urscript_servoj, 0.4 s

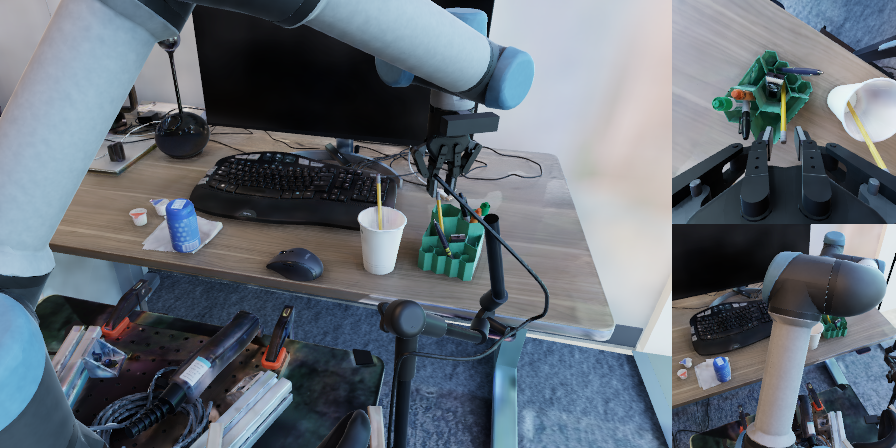R joints -216 -51 76 -114 -90 112, 663 -319 148, -1 0 -100, -52 85 0, 25. Camera -167 -359 561, 82 24 -53, 28 -96 0
servoj([-3.7737, -0.8875, 1.3183, -1.9975, -1.5706, 1.9586])
rq_move(179)

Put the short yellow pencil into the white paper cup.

servoj([-3.7753, -0.8511, 1.3478, -2.0623, -1.5697, 1.9577])
